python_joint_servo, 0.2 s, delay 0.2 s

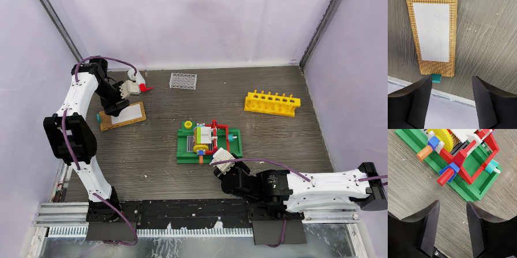R joints 85 44 32 -37 47 17, 130 -127 146, 75 40 -52, 61 -72 33, 40. L joints 3 110 100 -70 14 75, 396 317 154, 18 -23 -96, -95 -29 -11, 60. Camera -171 -29 950, 50 2 -87, -1 -100 -3
right.servo_j([1.492, 0.770, 0.553, -0.641, 0.820, 0.294])
right.gripper.move(0.040)
left.servo_j([0.051, 1.911, 1.749, -1.227, 0.239, 1.310])
left.gripper.move(0.060)

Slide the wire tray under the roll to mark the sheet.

right.servo_j([1.420, 0.756, 0.583, -0.581, 0.743, 0.427])
left.servo_j([0.183, 2.061, 1.880, -1.339, 0.306, 1.465])
